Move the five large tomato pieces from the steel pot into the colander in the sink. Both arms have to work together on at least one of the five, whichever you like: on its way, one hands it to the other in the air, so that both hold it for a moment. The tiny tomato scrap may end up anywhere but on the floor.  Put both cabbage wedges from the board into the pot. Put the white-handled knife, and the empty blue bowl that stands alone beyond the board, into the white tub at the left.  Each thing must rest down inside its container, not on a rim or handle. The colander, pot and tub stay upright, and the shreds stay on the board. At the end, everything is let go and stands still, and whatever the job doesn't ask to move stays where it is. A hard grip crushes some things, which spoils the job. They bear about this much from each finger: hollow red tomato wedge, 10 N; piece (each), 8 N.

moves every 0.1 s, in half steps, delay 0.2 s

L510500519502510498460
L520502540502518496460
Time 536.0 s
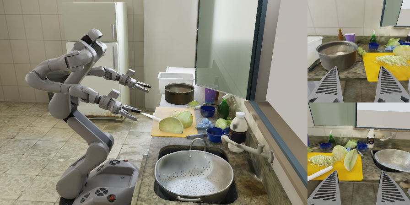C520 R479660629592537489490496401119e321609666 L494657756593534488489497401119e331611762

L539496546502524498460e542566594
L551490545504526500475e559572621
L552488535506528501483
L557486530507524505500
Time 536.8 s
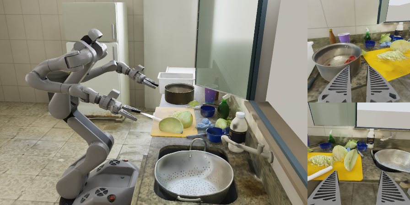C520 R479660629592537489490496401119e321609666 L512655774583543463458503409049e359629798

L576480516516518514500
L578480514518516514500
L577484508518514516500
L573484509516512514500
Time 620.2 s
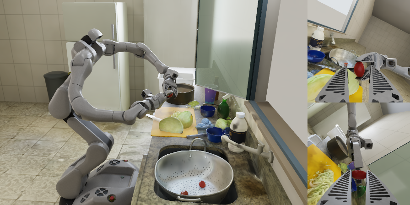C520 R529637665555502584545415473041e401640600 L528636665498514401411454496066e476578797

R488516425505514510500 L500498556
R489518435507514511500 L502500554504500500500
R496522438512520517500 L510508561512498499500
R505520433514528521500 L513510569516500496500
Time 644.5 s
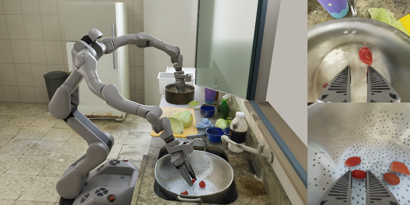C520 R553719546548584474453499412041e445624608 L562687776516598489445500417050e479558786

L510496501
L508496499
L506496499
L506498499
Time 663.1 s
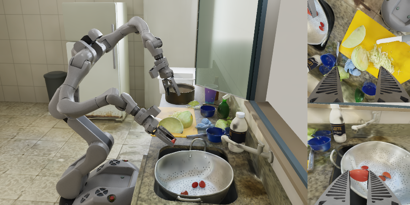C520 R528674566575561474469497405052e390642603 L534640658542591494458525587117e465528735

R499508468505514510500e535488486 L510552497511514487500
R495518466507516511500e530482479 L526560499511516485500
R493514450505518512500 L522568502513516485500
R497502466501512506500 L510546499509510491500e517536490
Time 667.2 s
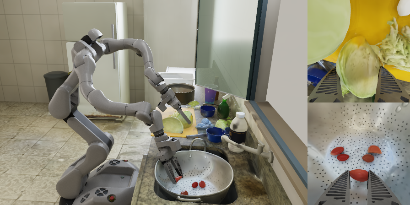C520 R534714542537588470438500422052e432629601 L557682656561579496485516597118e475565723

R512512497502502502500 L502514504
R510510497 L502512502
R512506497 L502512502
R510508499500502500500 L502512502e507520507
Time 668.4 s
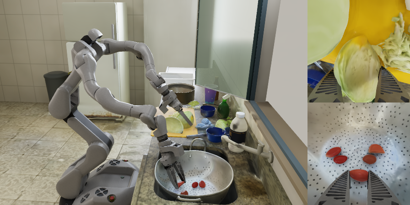C520 R536719541536588470436500423052e439627604 L559684657561579496484517597119e476569724

L496508502
L496508502
L496508502
L496508502
R500500500500500502518 L496508502500500504460
R500500498500500502518 L496508502500500504460
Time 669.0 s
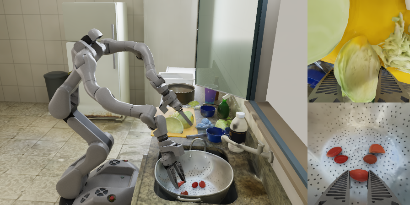C520 R536719541535589470436500423055e439626604 L559684656561579496484517597116e476569724

R502498500502500500511 L494510505502500502460
L490512505502500504460
L486508505500500504460e498508496
L488508503500500504460
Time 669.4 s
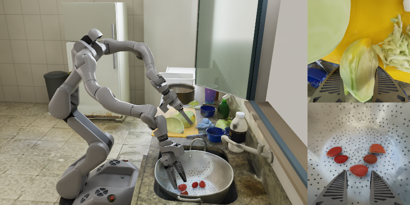C520 R536719541535589470436500423069e439626604 L560682656561579497484516597096e477569724

L488510503500500504460e497510494
L490512503500498502460e497512492
L490512503500500502460e497512492
L490512503500500504460
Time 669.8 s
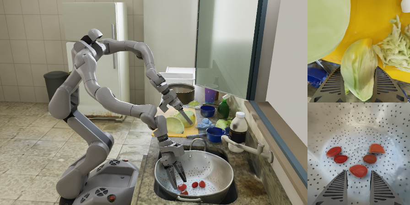C520 R536719541535589471436500423069e440626604 L559682657561579497484517597094e477568725

R498490502 L492488503e500488504
R496482502 L492466503e501474510
R492476501 L495442507496500498460
R488474501 L499426508491500493460
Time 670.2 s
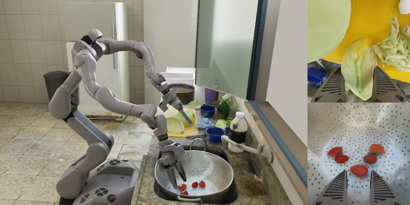C520 R536717541535589471436500423069e439626603 L558678657560580496484516597079e477564728

R490476501 L503426512489500491460
R490480499 L507432527487500489460
R492478499 L504434544485502487460
R492476497498500500500 L503434554483502488460
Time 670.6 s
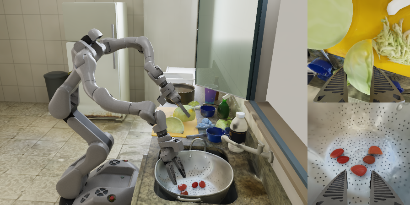C520 R535712542535589471436500423069e437626602 L556668659563577491486522596074e479557736

R496484498 L508452537487500491490
R495486494498500498500 L512462543493498495490
R497482492498500496500 L514462555495500494490
R497478488 L515458569493500495490e499476585
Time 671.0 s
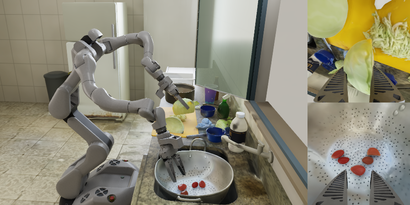C520 R535708542536588470436500423069e435626601 L555660668566573485488530595074e481550750

R497486492498500498500 L515464547494500497490e499484564
R499482492496500496500 L513472551
R501480490 L512472557500500500490
R501478486496500496500 L513472571
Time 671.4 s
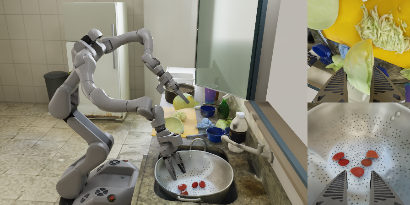C520 R535704540538587469437500422069e433626599 L557655681567573483489532594074e481546763

R501482490e486496485 L513474547
R499482490498500496500 L511478549500500500490
R498478482 L512476559502500502490
R500474484496502496500 L513474573
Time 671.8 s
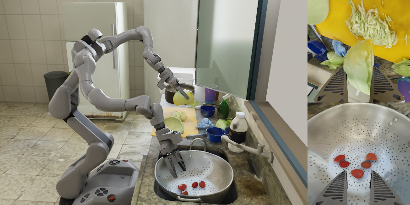C520 R535701539540586468438500422069e431626598 L558652691566573484488531594074e478543772

R503482490 L511478549502500500490e485496550
R501484492498500496500 L509478549502498500490e485498546
R501478488497500494500 L506482562504498504490
R503474488497500494500 L508480576504498504490
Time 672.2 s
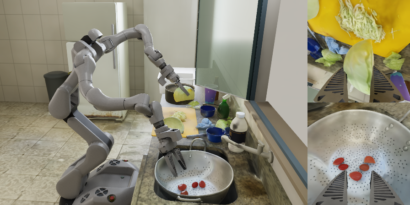C520 R535697537541585466437499422069e429626596 L559649702565575486487529595074e475541781

R503484492 L509478551
R503482492498500496500 L507480550502496502490
R505478491497500494500 L506478560504498504490
R503474490497500494500 L508476574506496503490
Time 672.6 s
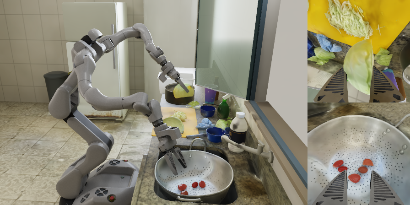C520 R536693535544583465438499422069e427625595 L559647716563577490485525596074e470539790

R501482492 L509478553504496502490e479500534
R503482490498500496500 L507480552504496502490e481504534
R503480490495500494500 L507484566504496504490
R505474487495500494500 L506482580506494503490
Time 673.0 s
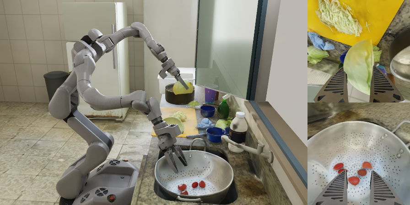C520 R536689533546581463438499421069e426625594 L559645727560579494483520596074e466538797

R501484492 L510478555
R503480490498502496500 L509482553504498500490
R503476490497500494500 L507484566506496501490
R503474488495500494500e485494487 L506484578506494503490
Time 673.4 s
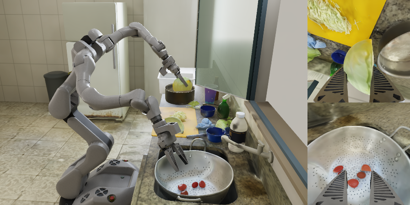C520 R537686532548579462439499421069e424625593 L559643738559581498481517597074e462538802

R501484492 L507484554
R501484490498502496500 L508488556504498502490
R501480490498500496500 L507494566506498501490
R503474488495500494500 L508494576506496501490
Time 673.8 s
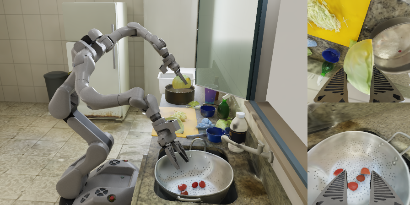C520 R537682531550577461439499421069e422624591 L559642750557582502479513597074e458538806

R503480490 L506492556504496500490
R501486492 L505492546504496500490
R503484492498502496500 L504496542
R503484494 L506496542504498500490
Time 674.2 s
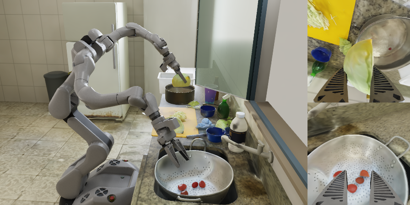C520 R537679529551576459439499421069e421623591 L559642761555583506477509597074e455539810

R501488494 L505496534502498500490
R499490492 L505494526
R501490494500500498500 L504496522502498500490
R501490494 L506494518
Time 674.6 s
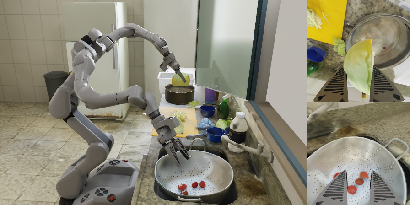C520 R538677528552575459439499421069e420623590 L559643768555583508476506597074e453540812

R502492496 L506496518
R500492496498500498500 L506496516
R500492496 L505496514500498500490
R500494496 L505494514e498490496
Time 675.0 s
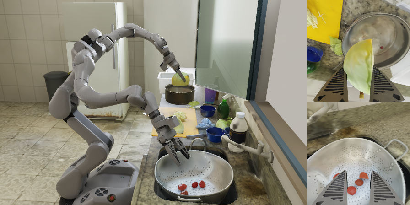C520 R538676528553574459439499421069e420623590 L559643771554583509475505597074e452540812

R501494494 L503494510
R502494496 L504490500
R502494496 L506492497
R502494496 L504496498
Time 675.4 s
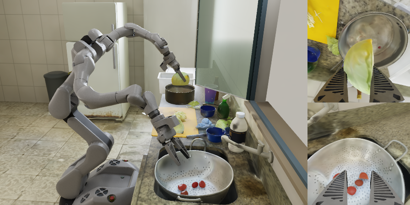C520 R538676528553574459440499420069e420623590 L559643773554584510475505597074e452539812

R502494496 L504496498
R502496496 L504496498
R502496496
hold
hold
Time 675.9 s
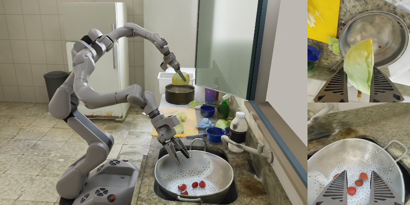C520 R538675528553574458439499421069e420622590 L560642773554583510475505597074e452539812

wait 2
L506510499507500505490
L512522501513500513490
L514548501516500514490
L512568501515502513490
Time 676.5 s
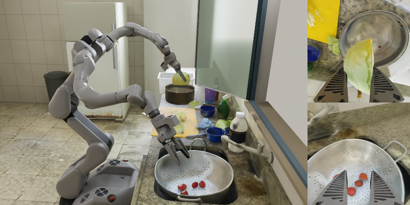C520 R538675527553574458439499421069e420622590 L561644773551585513474501597073e455538808

L502580500507502507490
L496580496
L494556503
L494556499
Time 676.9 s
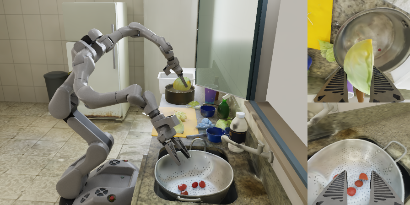C520 R538675527553574458439499421069e420622590 L562658773547587517475495597073e464540801

L498554500
L494558501
L496534498
L498528498
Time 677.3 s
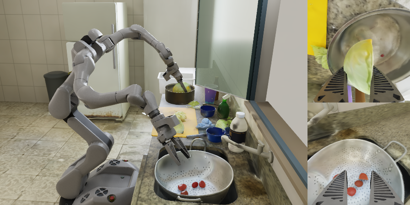C520 R538675527553574458439499421069e420622590 L562667773547587517475495597073e466544801

L500528498
L498530500
L498524500
L500520502
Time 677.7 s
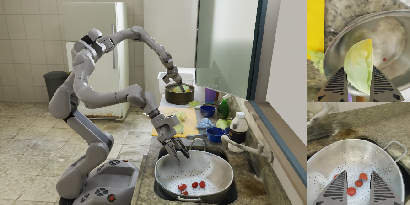C520 R538675527553574458439499421069e420622590 L561672772546587517475495597073e468546800

L500516502e505516506
L500514502e503516506
L498514504
L499516506
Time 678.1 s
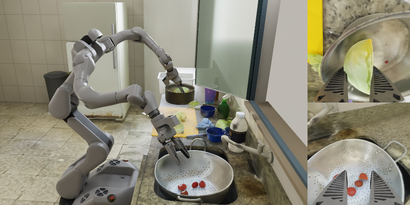C520 R538675527553574458439499421069e420622590 L561675772547587516475495597073e469549800

L502510504
L504504502
L504500502
L504500502
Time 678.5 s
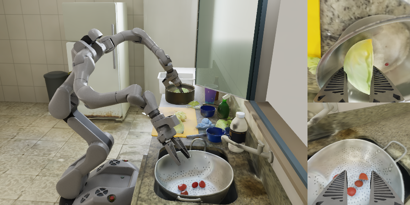C520 R538675527553574458439499421069e420622590 L561677772546587517475495597073e469550800

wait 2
L502498500500500500529
L502498500500500500529
L500500500500500500527
L496502500500500500505
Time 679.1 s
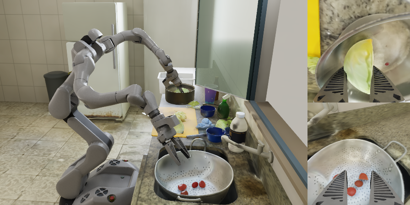C520 R538675527553574458439499421069e420622590 L562677773547587517475495597096e469550800

hold
L496504500
L500500500
hold
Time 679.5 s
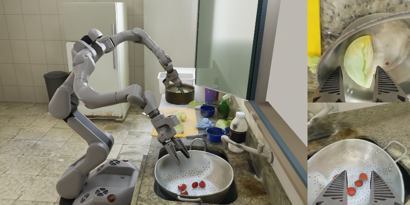C520 R538675527553574458439499421069e420622590 L562677772547587517475495597101e469549800

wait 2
L494478499
L490456499
L484428500
L482408504
L495408486498508496500
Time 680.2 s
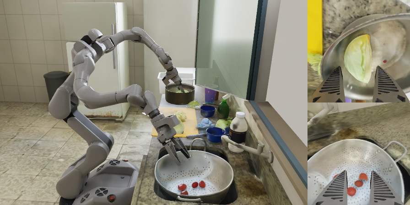C520 R538675527553574458439499421069e420622590 L560669773547587517475494597101e466547802

L509418469495514494500e470478519
L500452446496512496500
L489482435498510498500
L480498426500510500500
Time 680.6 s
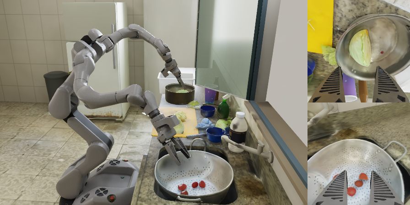C520 R538675527553574458439499421069e420622590 L560654766550586512481497598101e462541804

L485500447500506500500
L485504447498506500500
L481506436498506500500
L476506424498508500500
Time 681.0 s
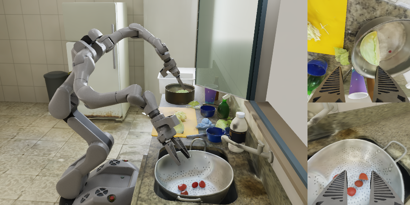C520 R538675527553574458439499421069e420622590 L558653756551585509485498599101e463540802

L481506448500506502500
L481508448500506502500
L479508436500508500500
L474510426498510500500
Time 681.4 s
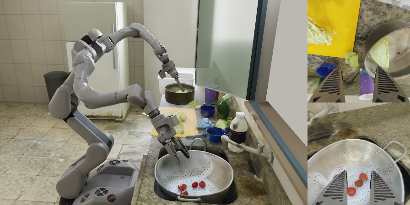C520 R538675527553574458439499421069e420622590 L554654743552585506490499600101e466539797

L479510450498506500500
L479510448500506500500
L475510436500508500500e516492462
L472512426498508500500
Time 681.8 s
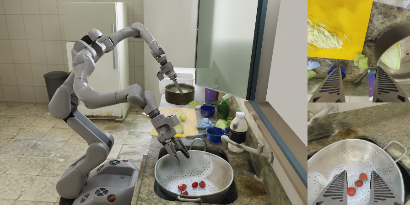C520 R538675527553574458439499421069e420622590 L552655733553585503495499600101e469539792

L481510448498506500500
L478510446498506500500
L473512434498508500500
L468514427500510500500
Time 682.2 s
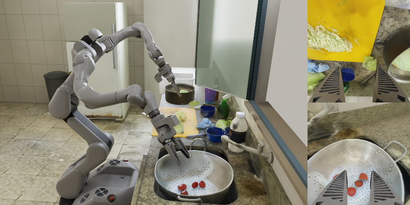C520 R538675527553574458439499421069e420622590 L548656720553585500500501600101e472538785

L475512450500506500500e510492461
L475512450500506500500e508492461
L475506436498508500500
L470508425498510500500
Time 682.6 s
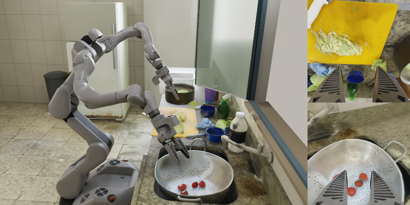C520 R538675527553574458439499421069e420622590 L543658708554584497505501600101e474538778

L477510450
L479510452500504500500
L476508442500506498500
L471510431498508498500e506498443
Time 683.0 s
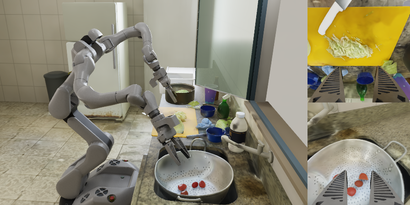C520 R538675527553574458439499421069e420622590 L540658698554584494509502600101e476538771

L477508452e502492456
L479504450500504498500
L478504440500506498500
L469508431500508498500
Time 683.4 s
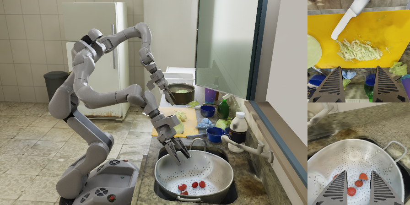C520 R538675527553574458439499421069e420622590 L535660687555583491513502599101e477538762

L477508454
L475508452500504500500
L474508442498504498500
L467510433498506498500e490500437
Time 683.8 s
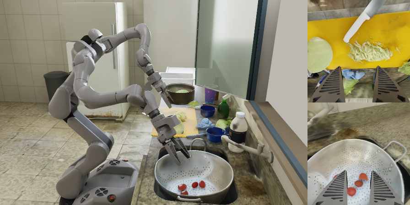C520 R538675527553574458439499421069e420622590 L531660676555582488517503598101e477539754

L475508454e487494449
L479504450500506496500
L476506440500506496500
L467508429500506496500
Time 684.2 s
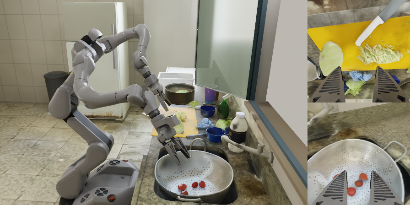C520 R538675527553574458439499421069e420622590 L525662663556581485521503598101e475540743

L477506452
L477510452500504496500
L476512444500504496500e478508444
L472512439500506496500e476508442
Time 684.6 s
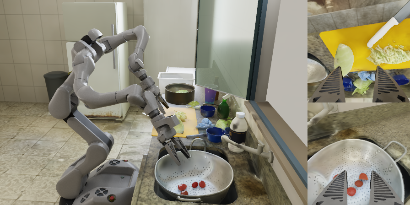C520 R538675527553574458439499421069e420622590 L520663653558580483524503597101e473542733

L479508450500506496500
L493516467
L504522476500502496500
L508522483
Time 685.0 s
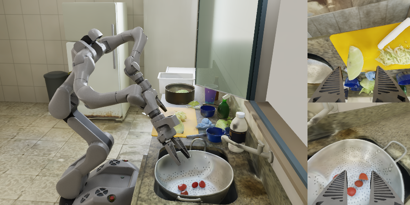C520 R538675527553574458439499421069e420622590 L518665645559579482527503596101e470544726

L507518485502500498500
L507514487
L503514492502502498500
L502514496
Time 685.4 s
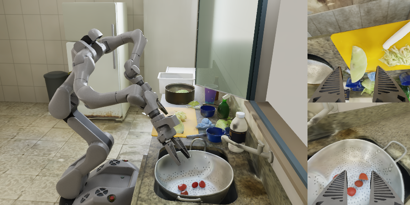C520 R538675527553574458439499421069e420622590 L519668642561577482527502596101e470547723

L503512494
L505512491500500498500
L503512492
L499506494
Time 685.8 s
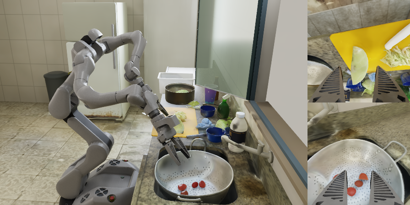C520 R538675527553574458439499421069e420622590 L520671641561577482527500596101e469549721

hold
hold
hold
L512510497502506504513
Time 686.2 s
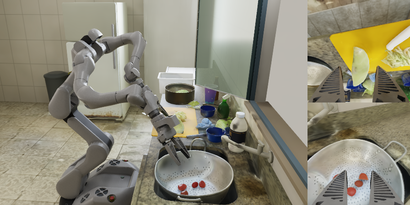C520 R538675527553574458439499421069e420622590 L520671640562577482527500596101e469550720

L523518494503512508513
L538530494503514510508
L542538494503514510500e526534519
L526526497503508506500e522532516
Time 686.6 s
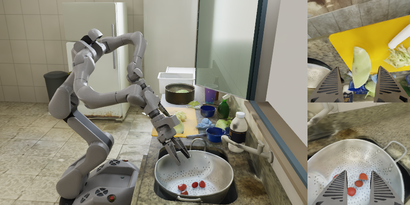C520 R538675527553574458439499421069e420622590 L524674639557579479534500594113e471552721

L514530499
L514532495
L516532494500498500500
L506520495e510532503
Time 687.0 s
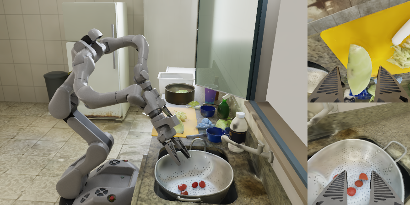C520 R538675527553574458439499421069e420622590 L530679638555581478536500593113e473557723

L506516495e513532507
L506522501
L508520501
L506514497
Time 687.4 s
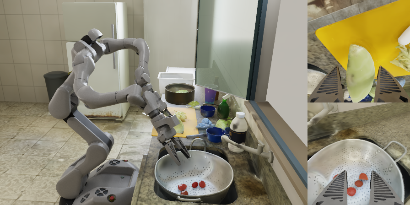C520 R538675527553574458439499421069e420622590 L532683637555581478536501593113e474563722

L504514498
L504512498e509524507
L504512498e509526509
L505518506
